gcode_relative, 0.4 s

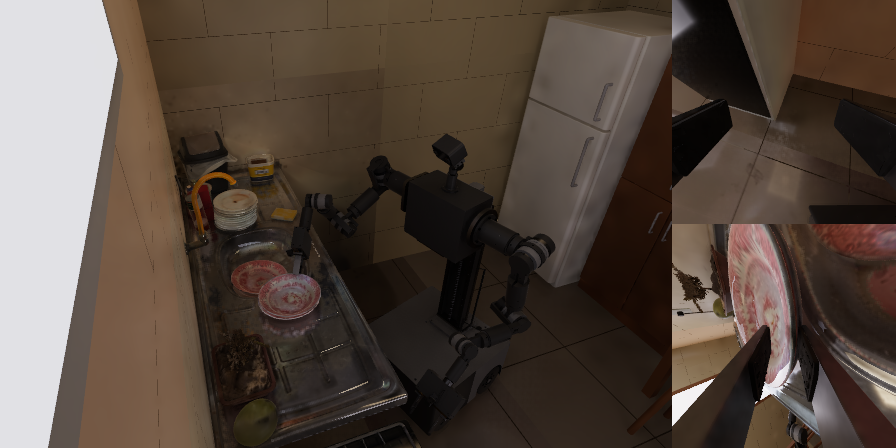R 682 -194 64, 59 54 -60, -45 -39 -80, 21. L 563 396 -287, 73 0 -68, 0 -100 0, 86. Base. Head -12 30. Camera 1354 923 1175, -50 -65 -56, -79 61 0

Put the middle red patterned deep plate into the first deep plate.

T1 G91 G1 X2.1 Y2.7 Z1.0 A-0.2 B-0.3 C0.1 S19.5
